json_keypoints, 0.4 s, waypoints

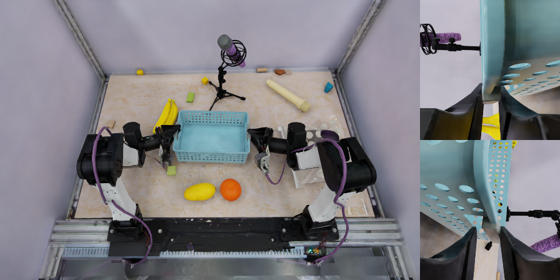R 346 -119 91, 31 93 -22, 30 12 95, 27. L 375 169 91, 34 -93 -14, -23 6 -97, 17. Camera -159 13 964, 48 3 -87, 0 -100 -3
{"right": {"points": [308.8, -229.7, 116.4, 338.8, -121.3, 68.5, 352.7, -115.7, 112.7]}, "left": {"points": [334.3, 280.8, 108.0, 371.0, 170.4, 73.2, 379.4, 168.1, 109.2]}}

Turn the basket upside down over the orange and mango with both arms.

{"right": {"points": [314.2, -225.8, 127.1, 345.7, -116.4, 82.6, 355.3, -110.7, 127.6]}, "left": {"points": [335.0, 280.7, 107.8, 372.5, 170.3, 75.6, 379.4, 168.2, 105.5]}}
